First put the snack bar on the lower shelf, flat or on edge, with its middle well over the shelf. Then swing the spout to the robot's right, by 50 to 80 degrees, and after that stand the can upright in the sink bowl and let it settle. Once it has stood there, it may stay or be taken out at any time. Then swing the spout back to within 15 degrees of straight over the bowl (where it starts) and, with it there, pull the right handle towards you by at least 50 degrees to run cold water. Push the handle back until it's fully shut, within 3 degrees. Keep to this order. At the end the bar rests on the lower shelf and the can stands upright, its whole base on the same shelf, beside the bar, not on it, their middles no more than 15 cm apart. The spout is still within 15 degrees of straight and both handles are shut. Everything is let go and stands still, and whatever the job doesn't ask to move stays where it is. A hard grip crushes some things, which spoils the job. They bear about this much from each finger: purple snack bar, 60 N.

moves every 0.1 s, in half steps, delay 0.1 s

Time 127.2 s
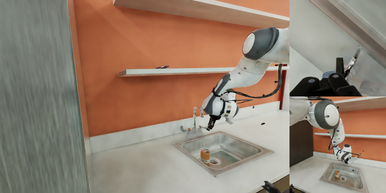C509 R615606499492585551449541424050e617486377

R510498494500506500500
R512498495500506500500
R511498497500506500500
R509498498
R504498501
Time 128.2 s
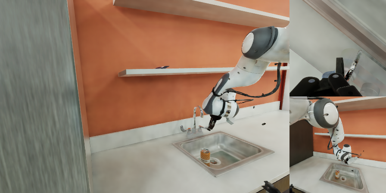C509 R617606498494586551447541425050e617485376

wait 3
R505498505500498498500
R510496509501494496500
R525492523502486492500
R536490536501476486500
R547492551502468482500
R551498562501464480500
R543508575501462480500
R535514583501460480500
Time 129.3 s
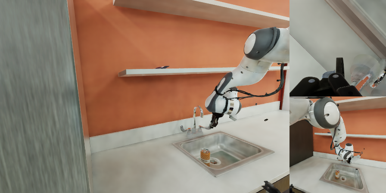C509 R624603503495586551463546419050e619487377

R524516593503460480500
R517514599505460481500
R508514593504466483500
R506514584503472486500
R505514569502478490500
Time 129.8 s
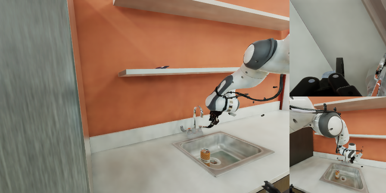C509 R626603515495586551485550414050e621496380

R504514557504484493500
R502514548503488495500
R500514541501490496500
R500514535500492498500
R501512531500494498500
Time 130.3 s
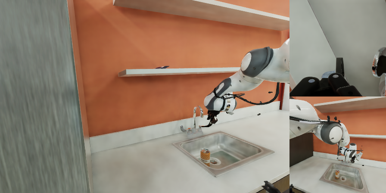C509 R626603521495586551491551414050e620503382

R502512525500494498500
R503512519500494498500
R504512517500494498500
R504512516500494498500
R503512513500494498500
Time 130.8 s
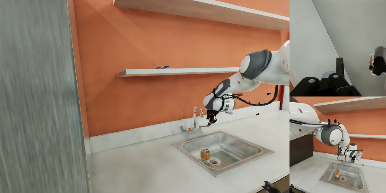C509 R625604522494586551491551414050e620505383

R507508514
R509500513
R510494511
R509490506
R507490504
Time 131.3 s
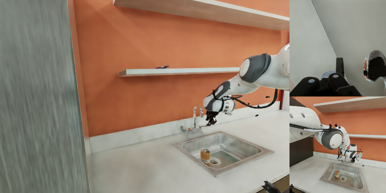C509 R626606524494586551493551414050e620508383

R502492500
R498496500
R497498497
R495500497
R495500497
R497500497
R497500497
R497500497
R497500497
R497500497
R497500497
R498490493498500500537
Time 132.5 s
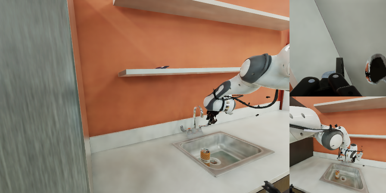C509 R627605524494585552493552415050e620508383

R499482489498500500537
R500450475498502500535
R506422458498502500525
R510412426496518507516
R513414396495532513506
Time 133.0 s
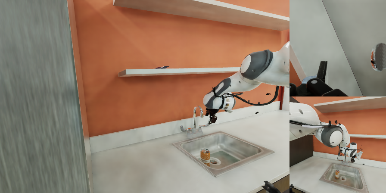C509 R625597523494585553493552415088e620501381

R512444361492554525500
R510474336488570530500
R506500318487582534500
R501510313487588536500
R483520312488590538500
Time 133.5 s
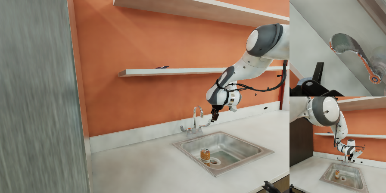C509 R624593502497587550454543422087e617481373

R470524313490590539500
R450534319492584539500
R434542327495580538500
R423550339497574538500
R416556347499570537500
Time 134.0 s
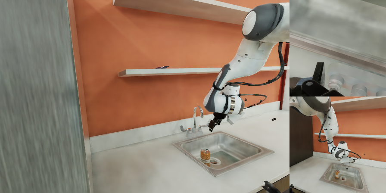C509 R611603473498589545414522453087e608469368

R420554365500564533500
R428552377501560531500
R446542402500550525500
R462536422501544521500
R487526452500532515500
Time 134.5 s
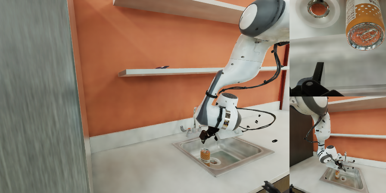C509 R592613451495589545402503482087e605469367

R505516470502526509500
R517508488501518504500
R522502495501514502500
R521500499502512500500
R521500499502512500500
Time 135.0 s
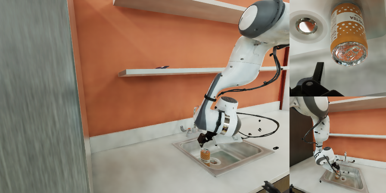C509 R590615448494589545401500488087e605470368

R521500499502510500500
R519500499502510500500
R517500498502508500500
R511500497
R505502497
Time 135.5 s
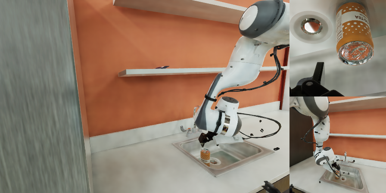C509 R592615448496589546400500492087e606470368

hold
hold
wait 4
R501520513
R498542524
R498570541
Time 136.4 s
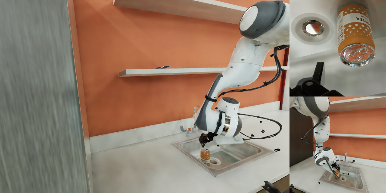C509 R592616448496589546400499493087e606473370

R498594557
R499600564
R498600565
R500582560503496497500
R499566553503494495500
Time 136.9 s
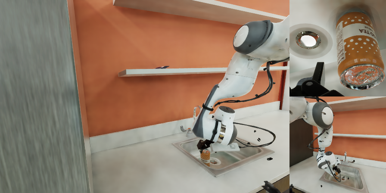C509 R592631454496589545400497495087e606484377

R499550547503494495500
R500540541503494495500
R500526533503492495500
R501516527503492497500
R503510521503492497500
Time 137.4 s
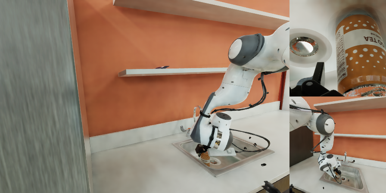C509 R591637458496589546400498495087e605491381

R504506517503494497500e486508505
R504504516501494496460e487506503
R503504511501496496460
R500504510501496496460
R494504507500496498460
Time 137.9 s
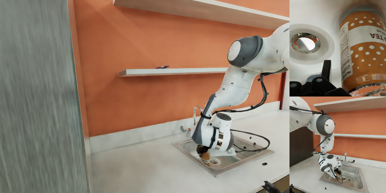C509 R592638460496588547400499493064e605492382

R495504503500498500460
R500504500498500500460
R500504498498502501460
R500504498498500501460
R500504498
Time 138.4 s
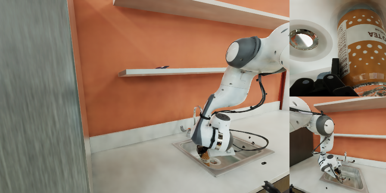C509 R592638461496588547400500492058e604493382

R500504498
R501504496
R501504496
R501504496
R501504496
R501504496
R501494494
R501484494
R502440492
R502398490
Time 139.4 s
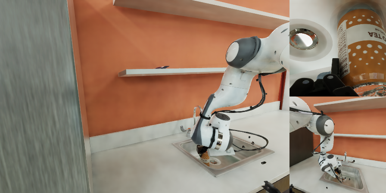C509 R591638461496589546400499492058e603490380

R503342488
R504298484
R502272474
R499262463
R493264453500498498490
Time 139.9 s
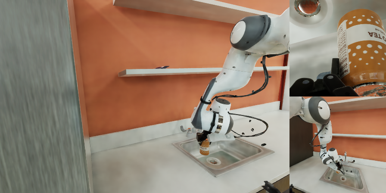C509 R592612464495589546400499491058e600472369

R488270448
R483276442500496498490
R480282441502496500490
R469288441501494504490
R467294440500492506490
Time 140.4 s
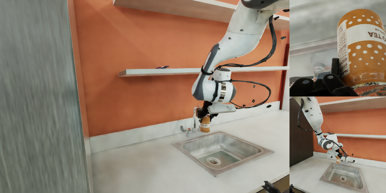C509 R590573461496589546401502487058e594450343

R469300441500492506490
R471300443502492507490
R468298447502490507490
R465298450502490507490
R463294458503488505490
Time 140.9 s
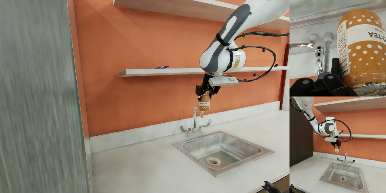C509 R586539455493589544402501482058e602442319

R459294465505488503490
R460294469505488503490
R464296472504488501490
R465298477504488501490
R463300483504488501490
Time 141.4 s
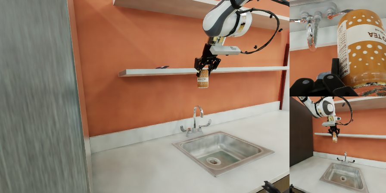C509 R581504449489589544403499476058e608441305

R449310508502486499490
R435320531502486500490
R413362577500486500490
R392400619498486500490
R383454656496486499490
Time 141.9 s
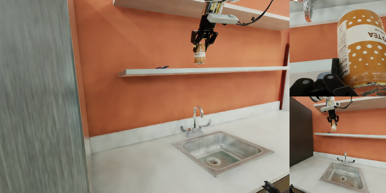C509 R573474453488589544404500474058e604442310

R379490680494488499490
R388508678494490499490
R396512668496490499490
R419508636500490500490
R436502610502490500490
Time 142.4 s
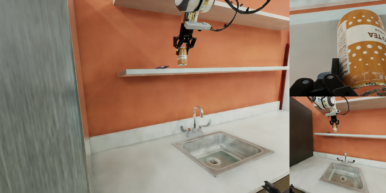C509 R556479479490592539404501473058e590448338

R454502575503490503490
R465500551505490505490
R472496530504490507490
R478498515502490507490
R479500509502490507490
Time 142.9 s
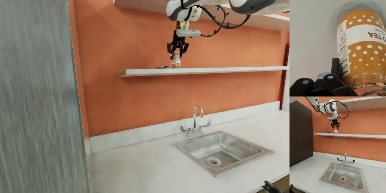C509 R553482489491592539404503473058e584455350

R480502507502490507490
R480502507502490507490
R480502507502490507490
R480502507502490507490
R480502507502490507490
R482502508500490506490
R486500505501494504490
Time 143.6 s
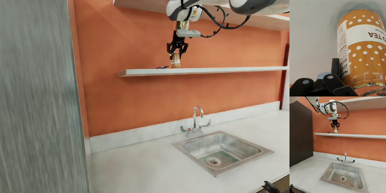C509 R551482489488591539405501470058e585455350

R491500504
R495500503
hold
hold
hold
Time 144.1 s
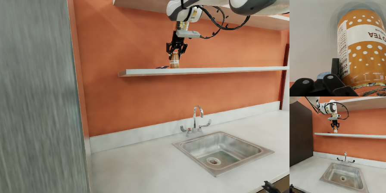C509 R550482489487591539405500469058e585455351

R500500500500500500530
R500500500500500500530
R500500500500500500530
R502496499500500500522
R506490491500500500513
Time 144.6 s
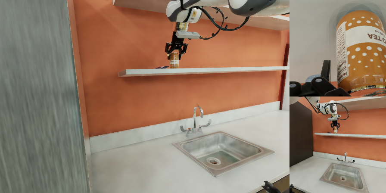C509 R550484490487591539405500468084e585455351

R510486484
R518480459
R526476436
R531472409502498500500
R534470389
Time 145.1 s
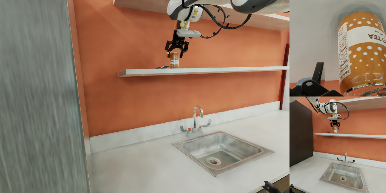C509 R552481487486591539405499469087e587453346

R532466362508494500500
R527464342510492500500
R525468333512492503500
R523474333512490503500
R522486353510492502500
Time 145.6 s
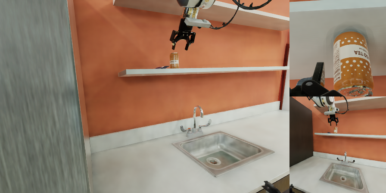C509 R555470467482588544406498465087e595444326

R519496375508494500500
R516508411506496500500
R512516437
R510520461
R508520475
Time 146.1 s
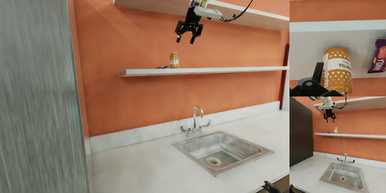C509 R557467453479586546408498462087e602440311

R507518481
R506514483
R506512483
R508510484
R506510485
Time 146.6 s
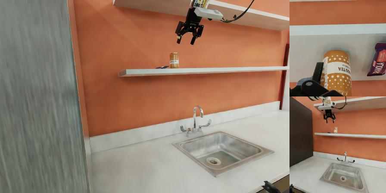C509 R557468452479586547408499461087e603440309

R505506487
R504504493
hold
hold
R501500504
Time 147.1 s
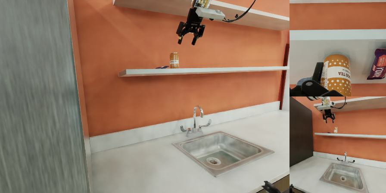C509 R558469450480586547408500462087e604440307

R500500506
R499500506
R499500504
R499500504
R499500504
R499500504
R499500504
R499498504
R499498504
R499498504
R499496504
R500496502
R500496502
hold
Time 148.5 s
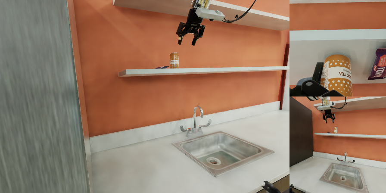C509 R557469451480586547407499462087e604440307

hold
hold
hold
hold
hold
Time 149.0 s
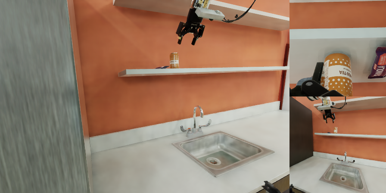C509 R557469451480586547407499462087e604440307

done
